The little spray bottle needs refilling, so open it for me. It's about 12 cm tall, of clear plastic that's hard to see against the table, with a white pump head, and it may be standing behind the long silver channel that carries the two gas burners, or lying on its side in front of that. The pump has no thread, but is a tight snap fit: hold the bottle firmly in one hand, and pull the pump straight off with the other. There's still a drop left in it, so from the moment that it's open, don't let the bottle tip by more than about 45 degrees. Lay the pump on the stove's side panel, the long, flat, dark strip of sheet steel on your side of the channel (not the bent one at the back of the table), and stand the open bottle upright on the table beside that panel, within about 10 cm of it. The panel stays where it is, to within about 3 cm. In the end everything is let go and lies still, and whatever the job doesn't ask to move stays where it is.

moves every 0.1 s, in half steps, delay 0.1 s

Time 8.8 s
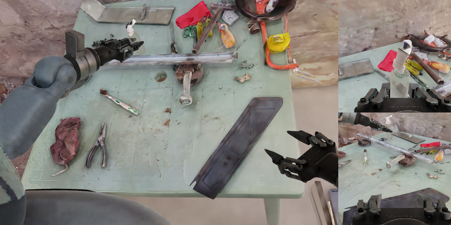C553 R510670343445547568579505561063e549628202 L427679444558544569576500436031e346640310

R461502523503476506500 L521502432501526499490e463484478
R467502523504478504500 L519502435501524499490
R467504523504480504500 L519506435501522499490
R464502523503478506500 L524508429503524497490
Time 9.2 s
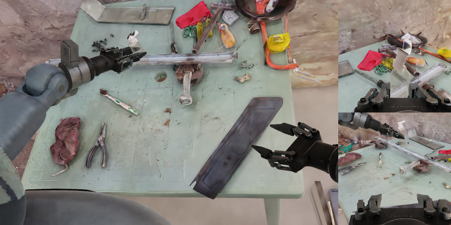C553 R503670347434544560569505572063e555630211 L430678433568542560566500425031e340638306

R464502523503478506500 L521512429501524499490
R465502525504478504500 L520514427501524499490
R462502525504478504500 L520512427501524499490
R464502526504478504500 L520516427501524499490
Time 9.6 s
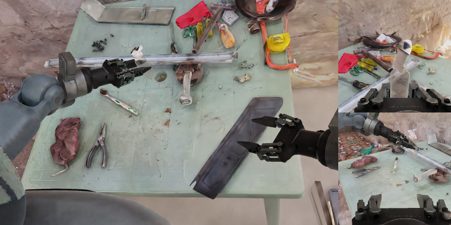C553 R495670351423540550556506583063e561633224 L435680419578540548552500414031e336636302

R462504522504478504500 L520516430501524499490
R462504525504478504500 L518518429500524497490e497508483
R461504523503478506500 L518518429500524497490e500510483
R459504525503478506500 L520518430501524499490
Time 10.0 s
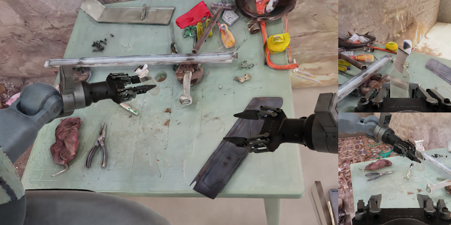C553 R486671355414536537541505591063e562638238 L439683404586538533536501407031e334636299

R457506525504478504500 L520518430503524497490
R457504525504478504500 L517518430501522499490
R454504522503478506500 L516522432501524499490
R451506522504476507500 L518520429503526497490
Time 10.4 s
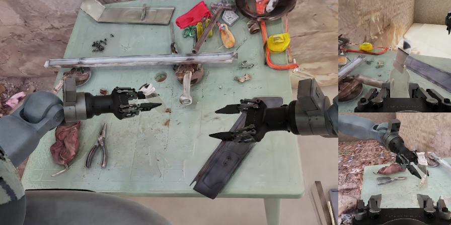C553 R477672359408532523525504597063e559643252 L443685390591536518519502402031e333637298

R454506522504478504500 L516522437500522497490
R454506522504480504500e487504574 L516520440500522497490
R454506519504480504500e490496571 L514518445501522499490e516516498
R459508514501482504500 L513514454501518499490e516516498
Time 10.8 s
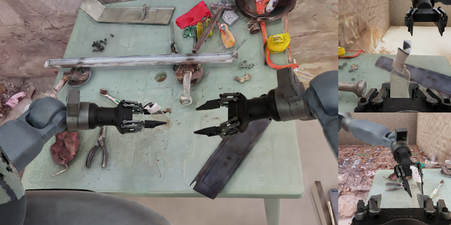C553 R466673363404528508509501600063e555647267 L446689377594534503501504400031e334638298

R466506512501486504500 L511510466500514497490
R473506510501490501500 L507510473501512499490
R478504509501492501500e505484535 L507508479501510499490
R482502507501492501500e512478534 L504504484500508500490
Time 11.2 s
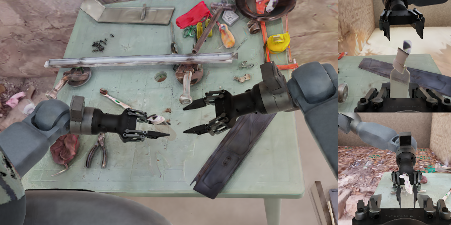C553 R459673365403525499499500600063e551647276 L448691370594533493491505401031e336640298

R490508504 L504506487
R490504504500496500500 L504504490501504499490
R487502502501496501500 L504504487501506499490
R487500504501496501500e508484524 L503506486
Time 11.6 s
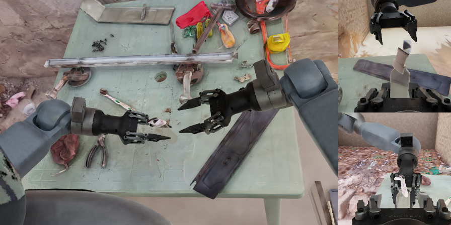C553 R457674366403525496496500600063e552645281 L449691367594532490487506401031e337640298

R489502503501494501500e512478525 L503504489500504500490
R496504504 L504502490500506500490
R499504501 L503504494
hold
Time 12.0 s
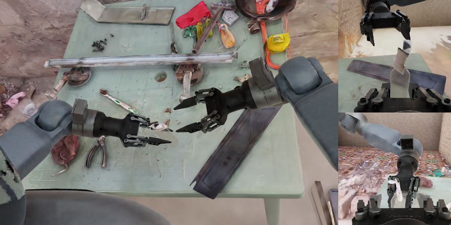C553 R455674366403525493493499600063e552643285 L449692365594532487484506401031e337640299

hold
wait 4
R470506499
R442514500
R449510495
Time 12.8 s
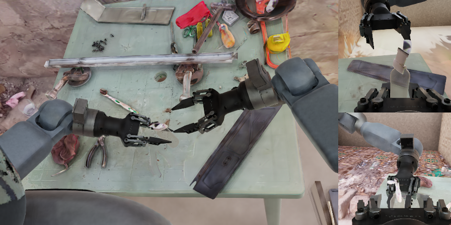C553 R451675367403525494493498600063e551643285 L449692365594532487484506401031e337640299

R463508495
R465510499e495498511
R466508495499498501488e497496511
R482502496500498500488
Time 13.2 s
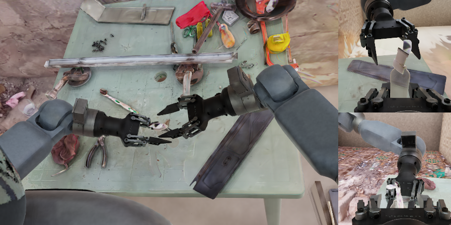C553 R442678365403524493493499600061e548645287 L449692365594532487484506401031e337640299

R494500503500502500460
R499500501500500500460
R500502500500500500460
R500500500500500500477
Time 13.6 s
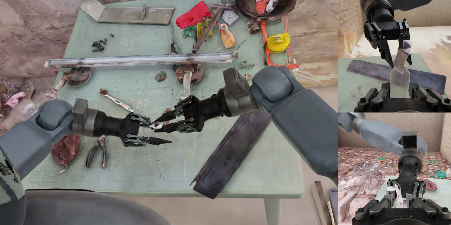C553 R441678366403524493492499600017e548645288 L449692365594532486484506402031e337640299

R500498500500500500491
R501500499500500500493
R501500499500500500493
R500500500500500500493
R499492499
R497484497
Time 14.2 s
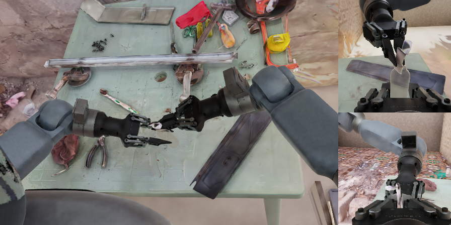C553 R441678366403524493493499600009e548645288 L449692365594532486483506402031e337640299

R494472497
R491462497
R487448496 L497506500
R481438493504496504493e513484510 L494510500
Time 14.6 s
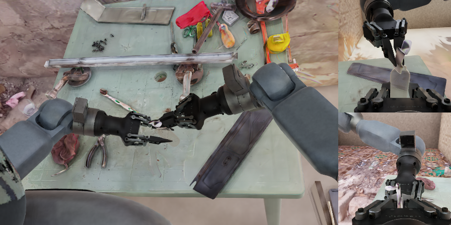C553 R441676366404526494494501600009e550644288 L450690365594531486483507402031e338640299

R479432493504496507493e512484511 L493516499
R476426491503494508493 L491522497
R487458496 L494510494
R499484501 L498504493
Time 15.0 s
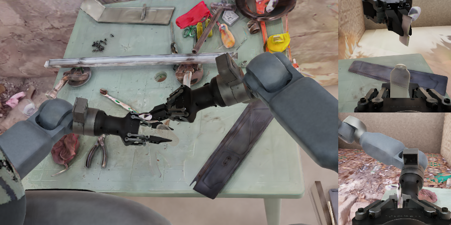C553 R438664365403524492492499600008e551641289 L449691366594532487484506401031e337640299

R501494504 L498502493
R501496504 L500502494
R501498504
R501498504
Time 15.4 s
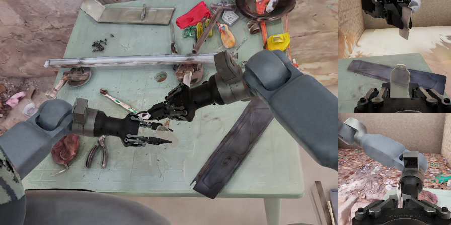C553 R438664365403524492492499600008e552641289 L449692365594532487484506401031e337640299

R503498506
R503498506
R501500504
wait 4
R531504502501502490494 L516500504499498501490
R561506503501502479494 L530500509499496504490
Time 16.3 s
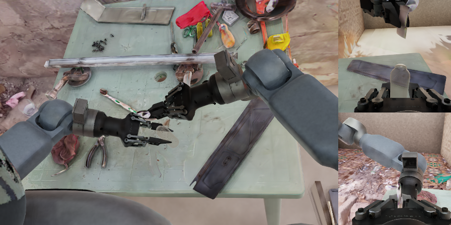C553 R439664365403525493492499600008e552640289 L449692365594533487484505401031e338640299

R545500502501500484494 L526498508
R540502499501500484494 L528496511501496504490
R555516495500500477494 L537504516499494507490
R565514502502500477494 L547500512499496507490
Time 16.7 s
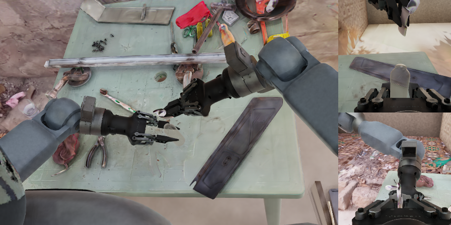C553 R452666366409541495494500600008e559634288 L456693367593536490488503401031e340642300

R561518500501498476494 L544506515500494508490
R562526499501498473494 L546508516500492508490
R552520500502500477494 L541508512499494507490
R549528498501500476494 L538514512499494510490
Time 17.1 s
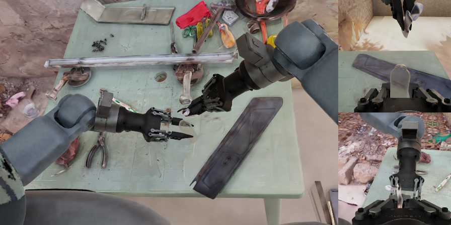C553 R464670367416554495494500600008e564628288 L464695369591541493492501400031e343643303

R554538496501498470494e521462507 L540524516499492513490
R541526498500498477494e519464507 L534518511500494508490e528518505
R541530501501498476494 L521516509500496506490e523516500
R548546499502498469494 L511522508
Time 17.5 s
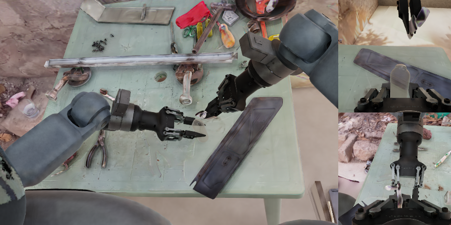C553 R474677367428569495494501600008e568622288 L471699371588548497496500400031e348646304

R532532498501500479494 L507518507499496501490
R527534495501500479494 L501516504
R538552498502498469494 L503514503
R523532497502498480494 L503510503
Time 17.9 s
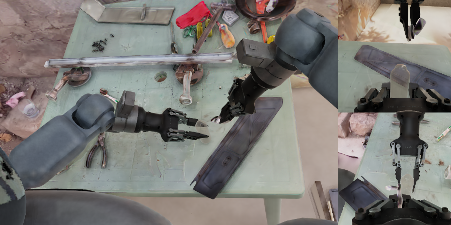C553 R483686367443582497495501600008e569619290 L472702372588548498498499400031e350647304

R514534497502498480494e500482517 L500506503
R525554500502498469494e496482524 L500506503
R525564497502498463494 L500506503501500501532
R514562497504498465494 L500506503501500501531
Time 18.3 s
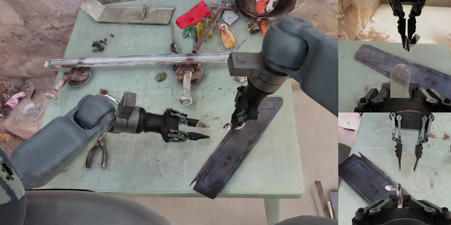C553 R489696368461592498495500600008e568616293 L472703372588548498498499400032e351647304

R503554494501498473494 L500504503501500501527
R499546496501498482494 L500502503500500500510
R500538500501498490494 L486484503
R499532499 L473466505
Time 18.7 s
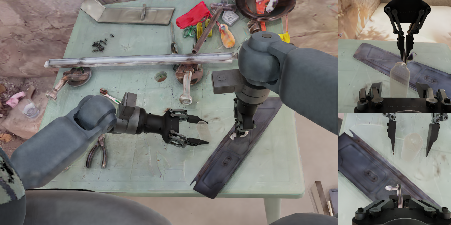C553 R491706368478597500495499600008e565618298 L472704371587548497497499400061e350647304

R499518499500500500540 L459450508
R497508494500500500540 L458442504
R496502496500498500540 L462446505
R497502497500498500521 L466450503
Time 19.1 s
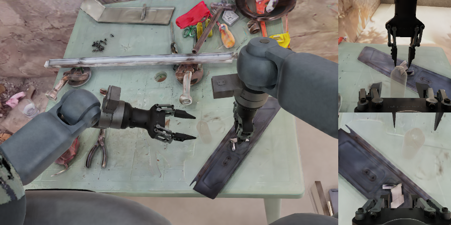C553 R491709368478598500495499600040e564619298 L464695372587549497498499400061e344643303

R497502497499498501508 L468452502
R501486496e506484506 L480470503
R506470497e510476504 L494486503
R511454505
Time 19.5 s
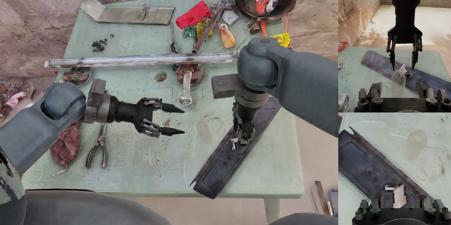C553 R491708367478597499494500600054e564617298 L459688372587548498498499400061e339640302

R507454501 Le503506494
R504460501 Le503506494
R504468501
R503478500
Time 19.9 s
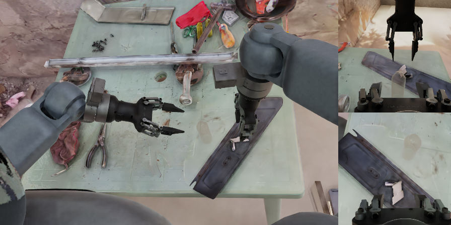C553 R493699367478598499494500600054e567613298 L459687372587548498497500400061e339641301

R503482500
R503482500e506476506
R501482501e507472507
R504486504
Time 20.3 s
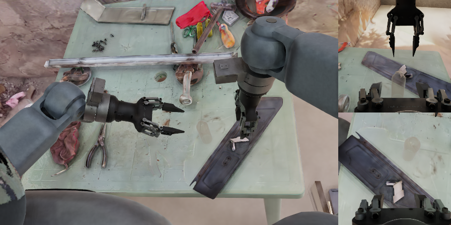C553 R493696367478597499494500600054e568610298 L459687372587548498498499400061e339641301

R503488500
R504488499
R501486499
R500490500
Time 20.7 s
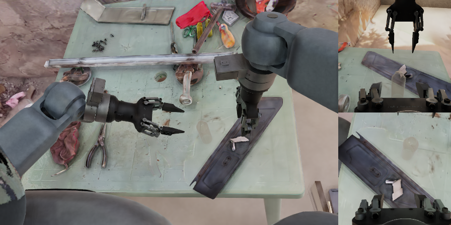C553 R494694367478598499494499600054e569608299 L459687372587548498497499400061e340641301

R500494500e503484506
Re503486506
hold
hold
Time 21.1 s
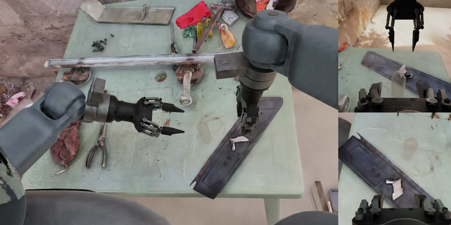C553 R494693367478597499494500600054e569606299 L459687372587548498497499400061e340641301

hold
hold
hold
hold
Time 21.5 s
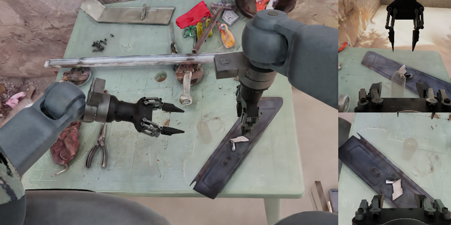C553 R494693367478598499494499600054e569606299 L459687372587548498497499400061e340641301

hold
hold
hold
hold
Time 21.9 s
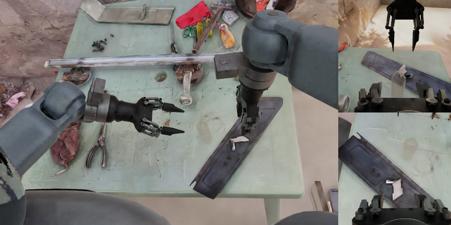C553 R494693367478598499494499600054e569606299 L459687372587548498497499400061e340641301

hold
hold
hold
hold
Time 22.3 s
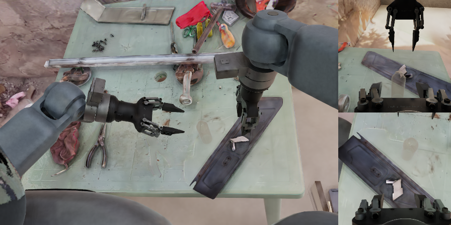C553 R494693367478597499494500600054e569606299 L459687372587548498497499400061e340641301

done
